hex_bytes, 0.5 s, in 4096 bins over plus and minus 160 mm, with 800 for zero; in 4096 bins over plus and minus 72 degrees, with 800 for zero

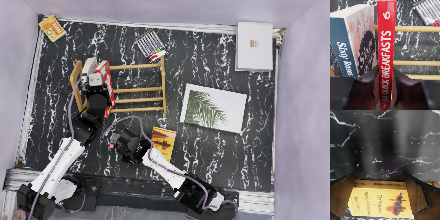R -104 1211 -15, -26 97 3, 21 3 98, 87. L -246 1038 218, -4 51 86, 100 -1 5, 17. Camera 1231, 0 99 13, 100 0 0

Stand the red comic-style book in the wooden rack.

7D37F68208037FA7FD0F17717F984C802806800FFF
